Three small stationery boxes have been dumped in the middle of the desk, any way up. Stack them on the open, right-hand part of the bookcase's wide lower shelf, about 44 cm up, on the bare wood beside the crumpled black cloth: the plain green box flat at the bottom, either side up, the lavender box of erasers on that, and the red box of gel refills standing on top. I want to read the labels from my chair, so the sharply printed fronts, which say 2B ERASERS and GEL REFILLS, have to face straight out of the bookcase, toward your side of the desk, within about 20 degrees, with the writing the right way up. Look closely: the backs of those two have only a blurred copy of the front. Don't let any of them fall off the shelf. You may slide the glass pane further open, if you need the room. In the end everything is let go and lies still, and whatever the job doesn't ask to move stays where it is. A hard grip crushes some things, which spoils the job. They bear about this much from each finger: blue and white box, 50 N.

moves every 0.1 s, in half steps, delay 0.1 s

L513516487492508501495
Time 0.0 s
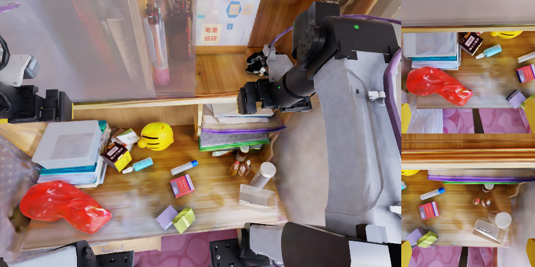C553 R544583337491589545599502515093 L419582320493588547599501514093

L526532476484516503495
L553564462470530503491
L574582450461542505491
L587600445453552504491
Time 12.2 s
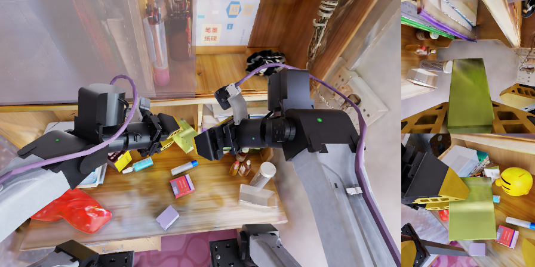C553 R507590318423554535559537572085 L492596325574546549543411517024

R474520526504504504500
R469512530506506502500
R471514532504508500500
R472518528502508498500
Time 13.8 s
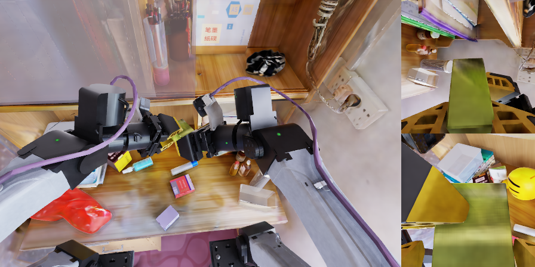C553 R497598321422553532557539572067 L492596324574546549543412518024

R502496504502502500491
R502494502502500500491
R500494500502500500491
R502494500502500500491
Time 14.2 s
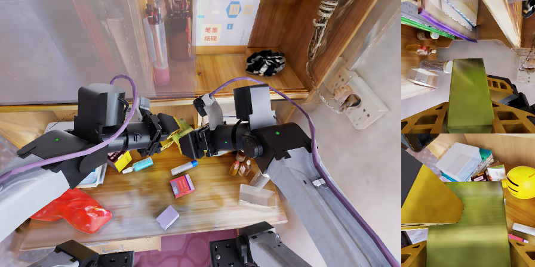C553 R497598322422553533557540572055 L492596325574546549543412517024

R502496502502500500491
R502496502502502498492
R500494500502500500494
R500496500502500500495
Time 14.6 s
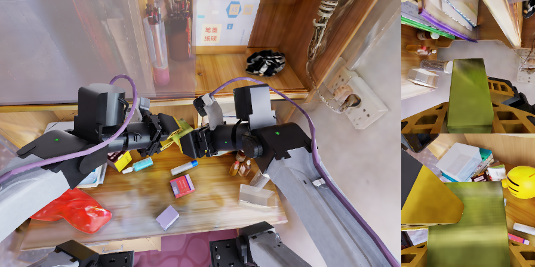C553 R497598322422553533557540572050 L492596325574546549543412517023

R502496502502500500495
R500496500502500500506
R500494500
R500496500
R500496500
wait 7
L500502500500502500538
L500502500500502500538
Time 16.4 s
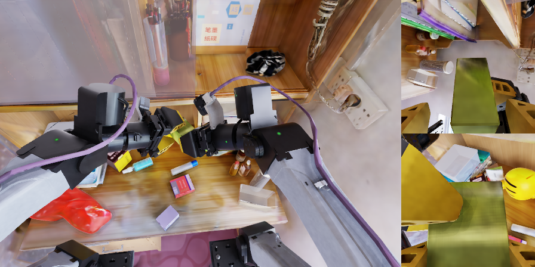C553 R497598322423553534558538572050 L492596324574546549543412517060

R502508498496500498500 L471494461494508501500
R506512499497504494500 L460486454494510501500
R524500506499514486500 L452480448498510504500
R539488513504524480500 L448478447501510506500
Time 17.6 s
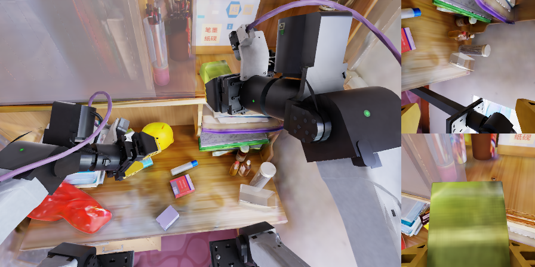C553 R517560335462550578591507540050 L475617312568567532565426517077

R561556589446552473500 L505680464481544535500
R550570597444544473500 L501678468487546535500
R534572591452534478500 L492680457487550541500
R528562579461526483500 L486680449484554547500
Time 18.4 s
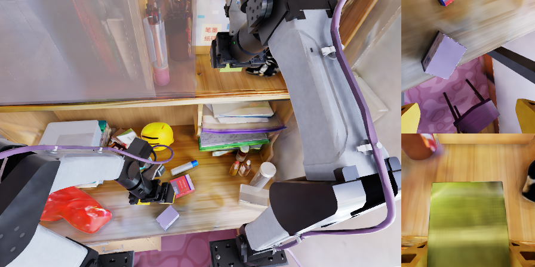C553 R522568362488574566599501517050 L477665299535592486591463484077

R518532500486510495500 L498570496509576559500
R518530500486510495500 L499568494509574559500
R516530499486510495500 L493566483505566555500
R516530499486510495500 L492566477502558550500
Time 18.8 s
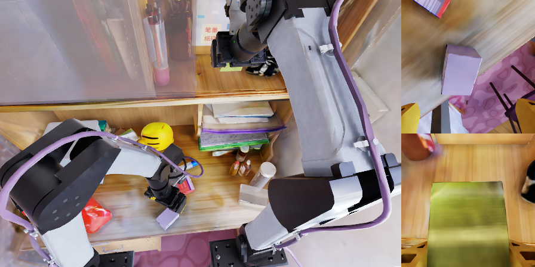C553 R522568362489574566599501516050 L484674303508599488583487446077

R514528501488508497500 L476558470496542542500
R510520501492506497500 L469552467493530536500
R506510499 L460536469492518527500
R502506498 L464526475492510521500
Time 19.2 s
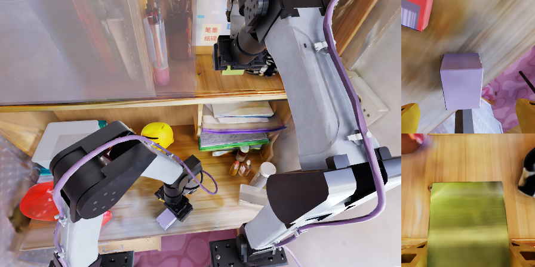C553 R524571362492577563599500512050 L486681301494599490574497433077

R500504498 L468516477491506517500
R498504498 L468516477491506515500
R498504498 L468516475489504515500
R498504500 L466516473489504517500
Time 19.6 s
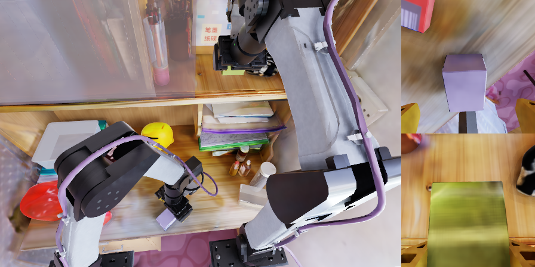C553 R524571362493577563599500512050 L485681301493599491573499432077

R498504500 L468514473489504515500
L476506478491502511500
L481500482493502507500
L487500485496500506500
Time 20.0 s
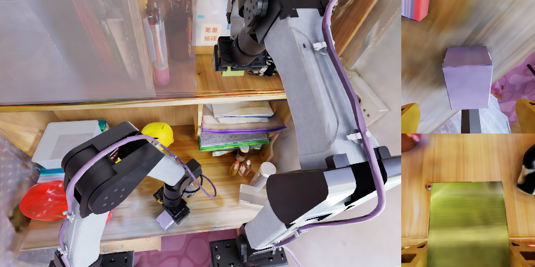C553 R524572362493578562599500512050 L483683300488599488572500431077

L491500487
L493500491
L495502494
L494502496
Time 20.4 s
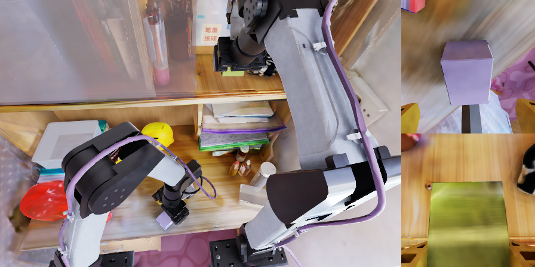C553 R524572362493578562599500512050 L482683299487598487572500430077

L496502496
hold
hold
hold
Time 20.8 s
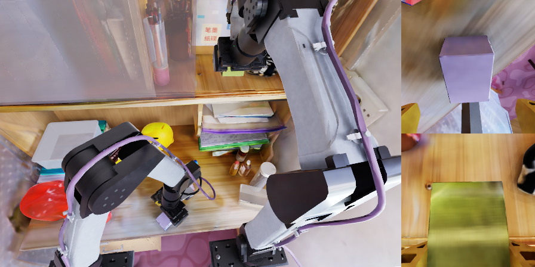C553 R524572362493578562599500512050 L481683298486598486572500430077

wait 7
R496502522506498501500 L507520507502498496500
R492506542510496501500 L515540511506496495500
R491522559512496501500 L513556509506496495500
R490536571512496501500 L508562505504498494500
R492562568504496500500 L502560500502498496500
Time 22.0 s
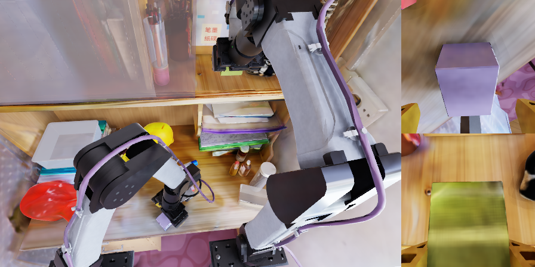C553 R524575366492576564599499512050 L481690297486598486572501431077

R495576560500496500500 L500558496502500496500
R496562544 L500542498502500498500
R495540532 L504528500
R496520524508496503500 L509512507
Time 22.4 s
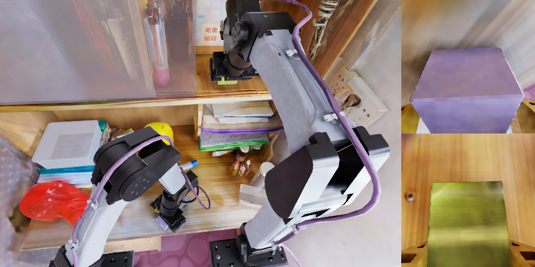C553 R523587371494579561599498512050 L479697295485598485572501431077

R496514520508498503500 L511508509504500494500
R499510514506498502500 L507506507502498496495
R499506510506498502500 L506506504502498498495
R500508502 L504506502500500498491
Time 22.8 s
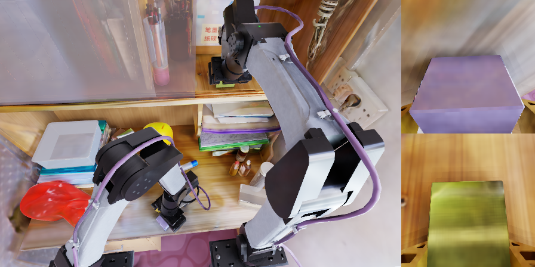C553 R523590374493577563599499513050 L480697296486598486573501431073

R500510496500498502500 L504504502500500498491
R501510494 L504504502500500498491
R501510494 L504502502500500498491
R501510494 L504502502500500498491
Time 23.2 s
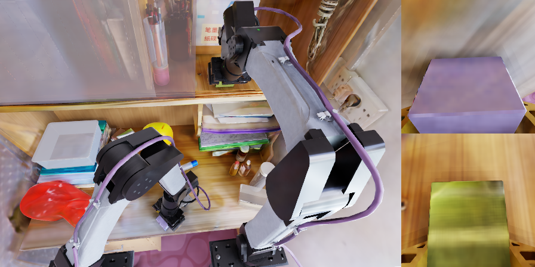C553 R523590374493576564599499513050 L480698296486598486573501431060

R501510494 L502500502500500500491
R501510494 L502500502500500500491
R502510494 L502500502500500500491
R502508494 L502500502500500500494
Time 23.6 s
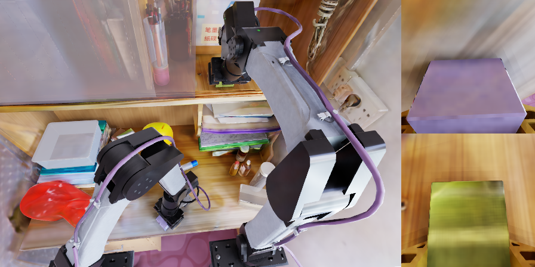C553 R523590374492576564599499513050 L480698296486598486573501431049

R502508494 L502500502500500500495
R502508494 L502500502500500500495
R502508494 L502498502500500500495
R502508494 L502500502500500500506
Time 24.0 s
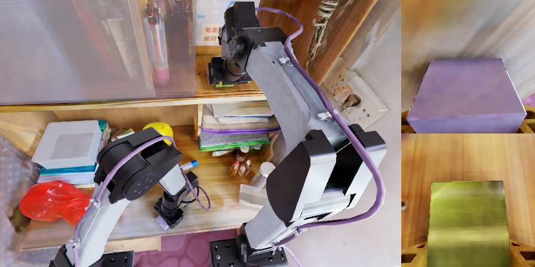C553 R523590374492576564599499514050 L480698296486598486573501431048

R502508494
R502508494
R502508494
R502508494
R502508494
R502508494496500500527 L498490498
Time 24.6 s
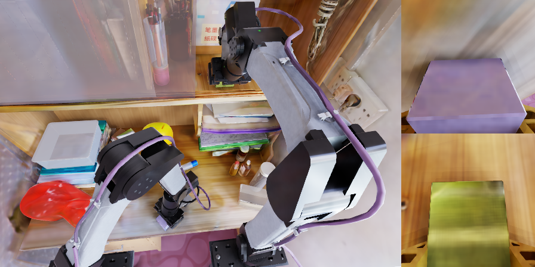C553 R523590374492576564599499514050 L480698296486598486573501431048

R502508494496500500527 L494482496498502502500
R501506494496500500516 L490470501
R496498498 L485458507498504502500
R496496496 L476450524
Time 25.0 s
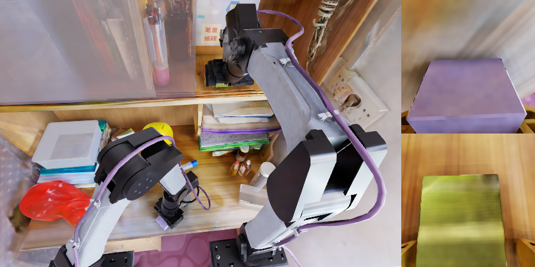C553 R524591373492577563599499513076 L479698295485598485573501431048

R495494494 L468444543
R497492492498498500500 L457450561502502496500
R497488488 L448458566502502498500
R497482486 L440466567502502500500
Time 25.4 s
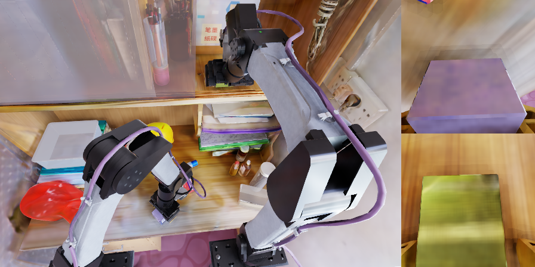C553 R524591373492577563599499513076 L474694303487598484575499434048

R498478480 L440472569502502500500
R498472474 L444480566502502500500
R501464470 L447488560502502500500
R501456470500498500500 L452498542500502502500
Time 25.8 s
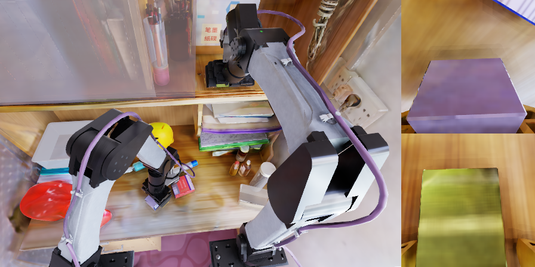C553 R524591371492579561599499513076 L466692316490599487579500438048

R500448472 L457510529496502504500
R498440472506498501500 L467518509494504503500
R498428476512498503500 L478520500494504503500
R500420474518498505500 L484516495496506504500
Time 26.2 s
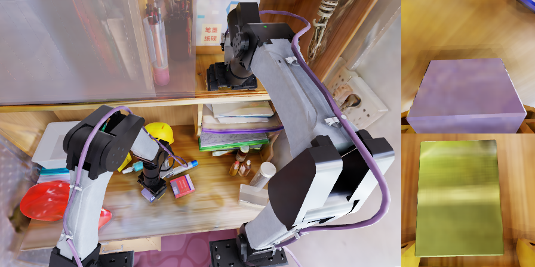C553 R525591365494584555599499513076 L462695320490599486580499440048

R502414472521498508500 L490516497498506502500
R509420463525500510505 L492512501
R514430457525500512505 L494512503
R522452448521502514506 L494510505
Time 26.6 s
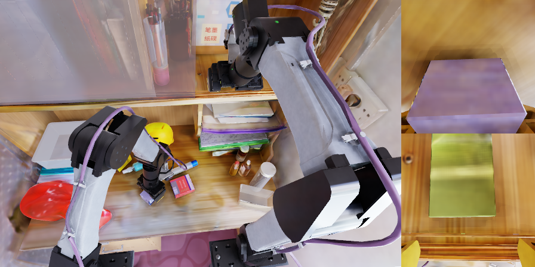C553 R526585358491582557599501514081 L461697319489598484579499439048

R526470448519502514500 L494508505502502502500
R522488450519502514505 L494504505
R518494453521500514500 L494504503
R503500466525496512506 L494502505502502502527
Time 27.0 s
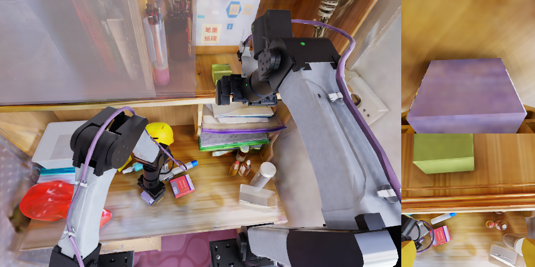C553 R532590344489583555599507510087 L461698319489598484579499439048

R492500481529494510500 L494502503502502502527
R472510498530486506500 L492500499500502502515
R459516509530482505500 L490498495498502502500
R445524515530476503500 L493484493496502502500
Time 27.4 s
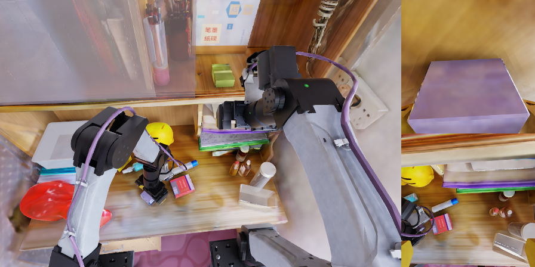C553 R532600336485583554599509513091 L461698319489598484579499439074

R432528518530472503500 L493470491494502503500
R422526522532470503500 L493448491492502505500
R417522527534468503500 L493426493492502505500
R413522531534470503500 L492392503499504508500
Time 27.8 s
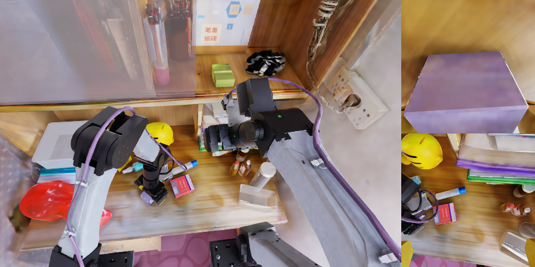C553 R521615331478585548595508529091 L460696318487597480579498439074

R413522535534470503500 L491364511505506510500
R413526537534474505500 L483338493511510513507
R412532541534476507500 L473326466513514517507
R410540541530478506500 L459322438513510515510
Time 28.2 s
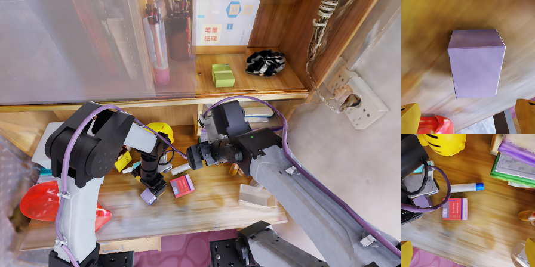C553 R510628327470584545589507546091 L460676321484598489578506437080

R408542540529480508500 L449328419507506513507
R406540542531482513500 L438338425506492504510
R404542544531484515500 L433342432506484499507
R398542544533484517500 L427346442509472491500
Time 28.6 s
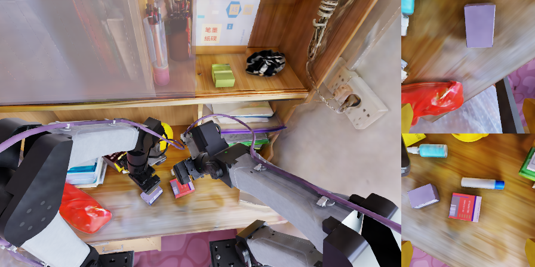C553 R500644324467586539581505558091 L454649315483599500579513440092

R390538545535484519500 L430346448513466485500
R384536544536486523500 L437340467522460478500
R380536542536486527500 L442338475530456474500
R379538536536486529500 L443342481534452473500
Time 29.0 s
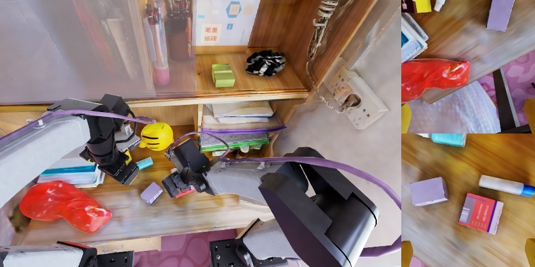C553 R488660322463586536573503568091 L441625314489599511591514460093

R377540528534486529500 L445346487539448471500
R384542518532488529500 L446346497543448471500
R391544511530488529500 L443346507546448474500
R407542506526490526500 L449358514544456478500
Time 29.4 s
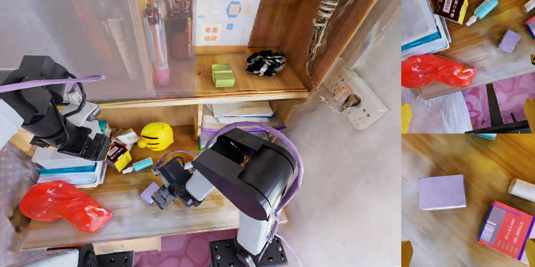C553 R478677317458584533564502576091 L428601316492595530599510492093

R419540505522492522500 L450372518540462479500
R428522516520496522500 L466406517530474482500
R432508526520500522500 L476436520521482486500
R435486537520504524500 L495468512513492489500
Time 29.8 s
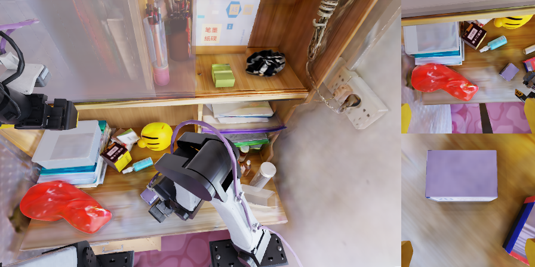C553 R475689311458585530559500581091 L419584320490589544599505511093

R439472539520504526500 L506480504511496491500
R445468537518506524500 L510482501511498493500
R451470534516506521500 L510482501511498493500
R453474530514504519500 L510482501510500495500
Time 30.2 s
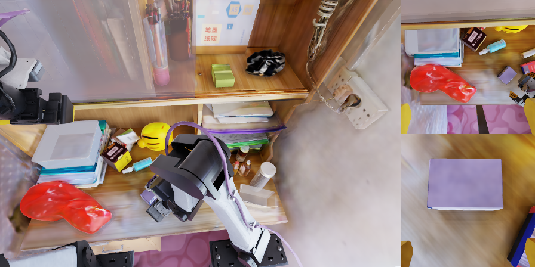C553 R473689313455583533559500581091 L418584320491590544599504513093

R455476530515504517500 L508482501510500495500
R460476527513504517500 L508482501510500497500
R470480520511504513500 L504484500508500499500
R481486512507502509500 L504484500508500501500
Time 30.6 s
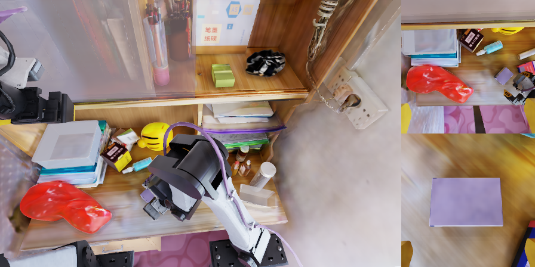C553 R469687316452579537561500580091 L419583321493589545599501513093

R489492507504500504500 L502486498506500501500
R496496504 L500490498
L500494500
hold
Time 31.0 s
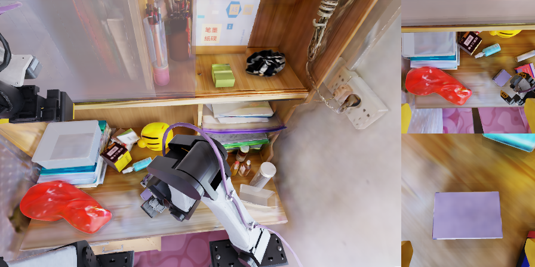C553 R467686316450577539561500579091 L420581320493588547599500514093

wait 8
R494518501500500500500
R488534505500502502500
R479544512
R474540520
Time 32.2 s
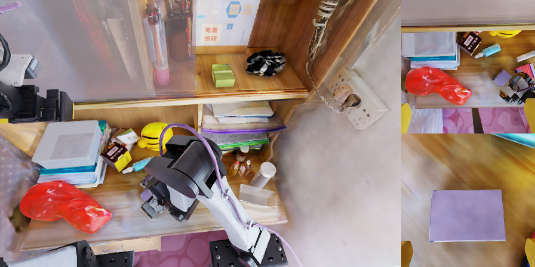C553 R467691317451579538561500579091 L420581320493588547599500514093

R466532525
R466530527502502504500
R474524520
R485518513
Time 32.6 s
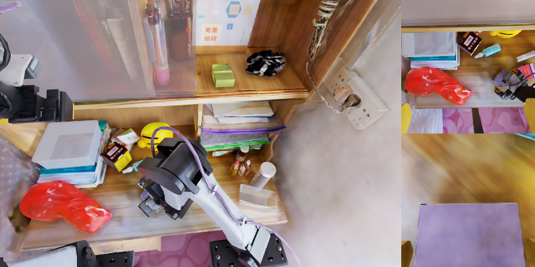C553 R461696320450577539561500579091 L420581320493588547599500514093

R498512504
R504510500
R504508500500502500495
R504508500500502500495
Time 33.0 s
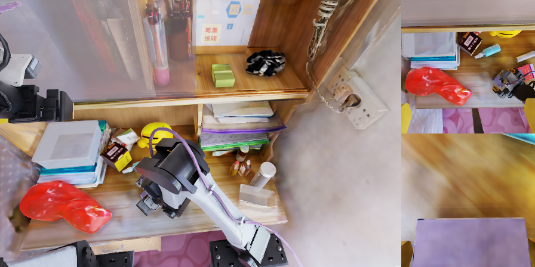C553 R460697321450577539561500579090 L420581320493588547599500514093

R504508500500502500491
R502504500500502500491
R500502502500502502491
R500500502500502502491
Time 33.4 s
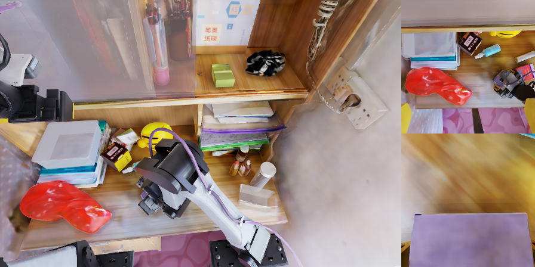C553 R461698320450578538561500579077 L420581320493588547599500514093

R500500502500502502491
R500500502500500500491
R500500502500500500494
hold
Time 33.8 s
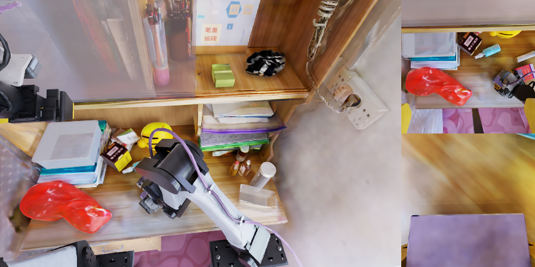C553 R461698320450577539561500579068 L420581320493588547599500514093

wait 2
R506492499498500498507
R510484495497500494500
R517470491493500489500
R525456486491500485500
R533428493491502483500
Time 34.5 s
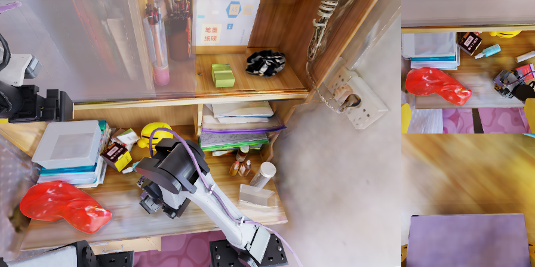C553 R462696320452579537561500579068 L420581320493588547599500514093

R536408499493504483500
R548382506494508481500
R558366507496508482500
R576360500496510480500
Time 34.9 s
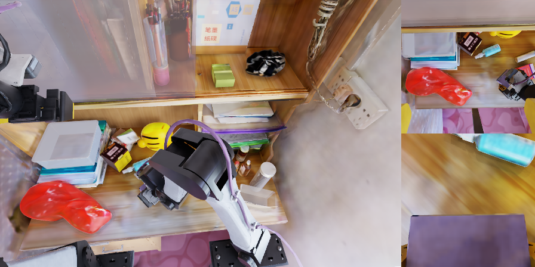C553 R463677323454580539564499577068 L420581320493588547599500514093

R591366492494512479500
R604376485492512477500
R608384481490512479500
R604382483492514481500
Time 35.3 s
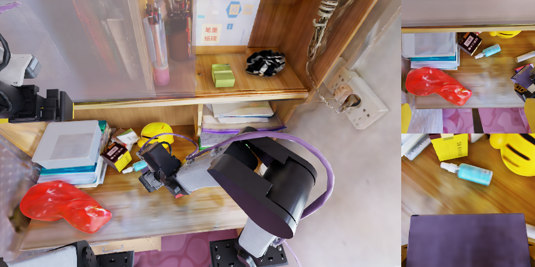C553 R472652326457579544570498571068 L420581320493588547599500514093

R595374488495514488500
R585360495499516494500
R584354499502518498500
R585354497504518500500
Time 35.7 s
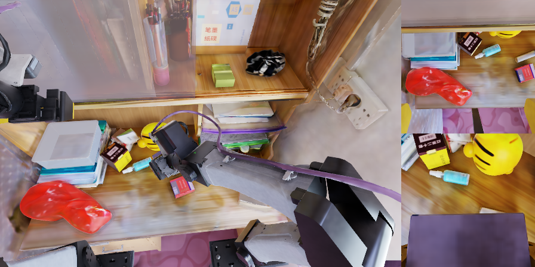C553 R483629329461578550577499563068 L420581320493588547599500514093

R587356495506520502500
R587356495510520505500
R587356495513522507500
R587360491513522507500
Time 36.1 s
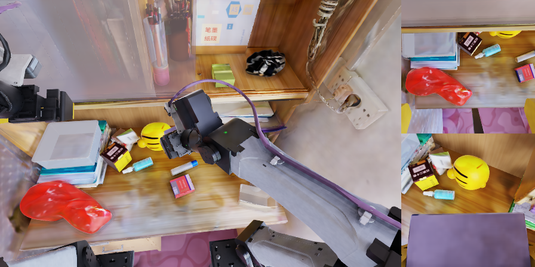C553 R494605333463571560585500553068 L420581321493588547599500514093

R589362487513524507500
R594368486512526505500
R596372484508528503500
R595396490496528498500
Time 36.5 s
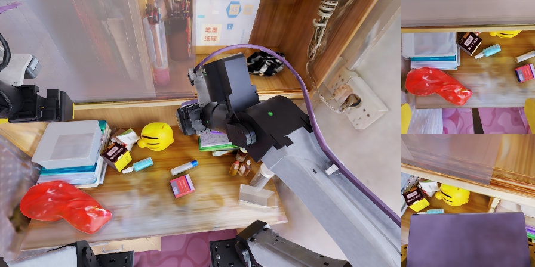C553 R507583336469563571592501540068 L420581321493588547599500514093

R591418496487528493500
R578458525471528490500
R566488546461526489500
R551508558463520491500
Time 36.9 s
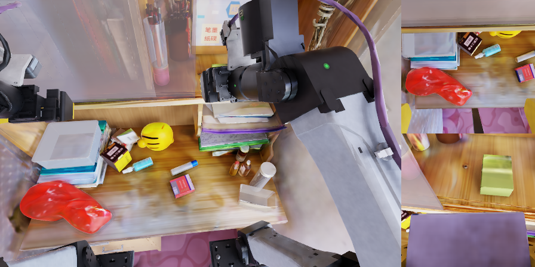C553 R520568344484566573598500521068 L420581321493588547599500514093

R537516557468514493500
R522510530478506496500
R509496517488500499500
R502494494494498501500
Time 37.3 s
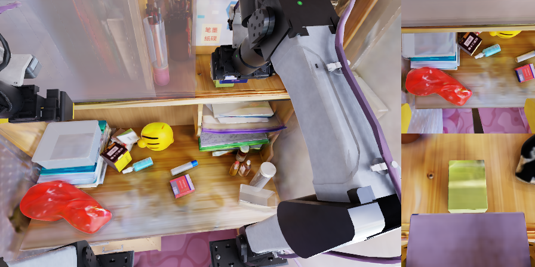C553 R525572358493576565599499512068 L420581321493588547599500514093

R499494484494496501500
R500494476496496502500
R500494478
R500494478
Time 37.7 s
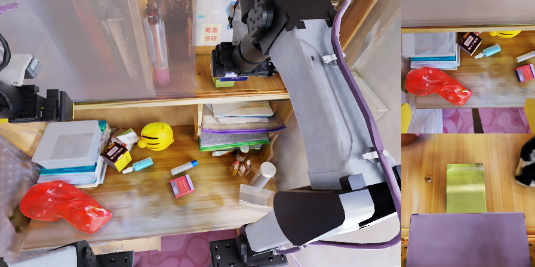C553 R525572358493577564599499512068 L420581321493588547599500514093

R500494478
R500492480
R499490484
R501488488
